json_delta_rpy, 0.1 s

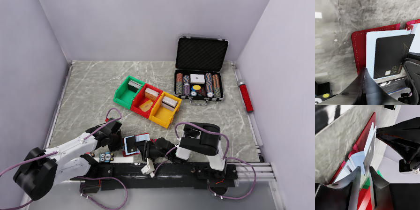R 131 87 25, 9 90 -43, -7 43 90, 17. L 123 164 18, 23 -29 -93, 19 -92 34, 0. Camera -178 11 960, 51 -3 -86, -1 -100 2

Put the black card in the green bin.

{"right": {"position": {"x": 0.6, "y": 0.5, "z": 0.3}, "rotation": {"roll": 0.1, "pitch": 0.1, "yaw": -0.1}, "grip": 0.16}}
